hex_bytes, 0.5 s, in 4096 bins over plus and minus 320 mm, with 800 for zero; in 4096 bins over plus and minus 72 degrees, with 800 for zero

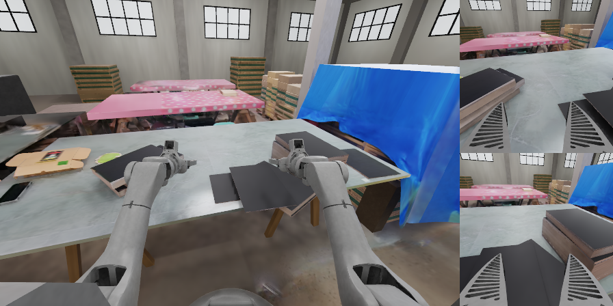R 258 439 760, 2 43 90, 100 -3 0, 119. L -221 448 753, -2 44 90, 100 1 2, 119. Base. Camera 665, 1 47 88, 100 -1 0

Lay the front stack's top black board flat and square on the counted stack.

8008008008008008000218008008008008008000298A17DB7BA
